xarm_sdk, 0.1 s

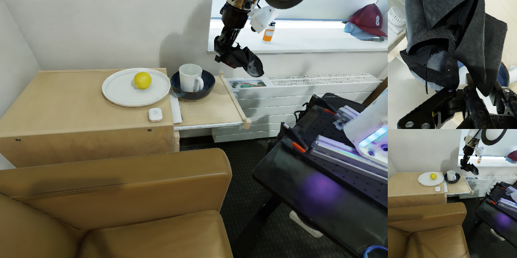R 490 109 193, 20 1 -98, -19 98 -3, 20. Camera 110 626 487, 47 -51 -72, -69 -72 6
arm.set_servo_cartesian([490.0, 108.8, 192.9, -178.5, 11.7, -168.5])
arm.set_gripper_position(196)

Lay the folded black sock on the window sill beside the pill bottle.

arm.set_servo_cartesian([481.9, 75.1, 209.8, -178.8, 10.4, -162.7])
arm.set_gripper_position(0)
